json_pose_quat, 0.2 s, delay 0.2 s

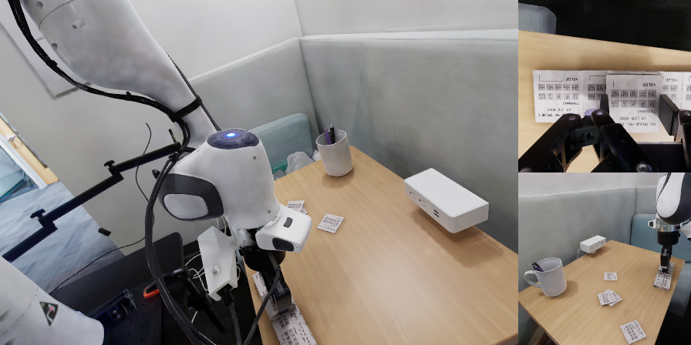R 349 -21 39, -17 0 -98, -1 100 0, 50. Camera 379 -370 503, 11 87 -49, 87 -32 -37
{"arm": {"position": [0.349, -0.021, 0.039], "rotation": [0.087, 0.003, -0.996, 0.002], "gripper": 0.050}}

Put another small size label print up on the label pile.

{"arm": {"position": [0.348, -0.020, 0.041], "rotation": [0.088, 0.001, -0.996, -0.002], "gripper": 0.038}}
